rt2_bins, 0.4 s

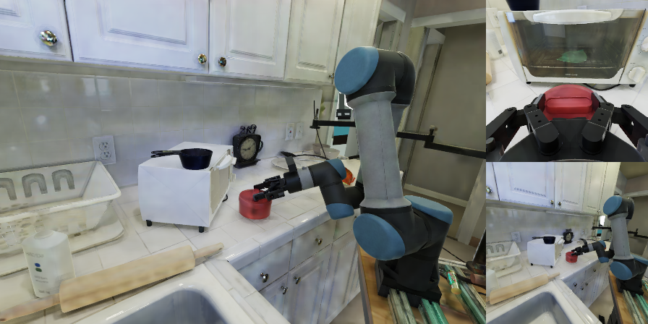R 489 11 88, 87 32 -37, 34 -94 0, 71. Camera 232 743 440, 38 -88 -30, -91 -41 5

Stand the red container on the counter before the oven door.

0 128 128 125 128 128 128 88
